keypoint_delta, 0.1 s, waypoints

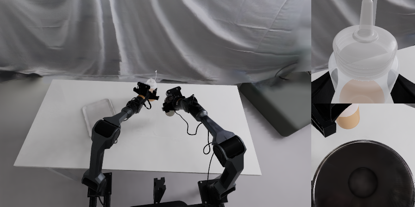R 104 845 542, -25 83 51, 91 3 41, 83. L -18 879 683, 38 35 86, 91 1 -41, 63. Camera 1033, 1 84 54, 100 -1 0

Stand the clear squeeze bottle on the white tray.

R488500499519478536448491493 L465499499465502514540502481
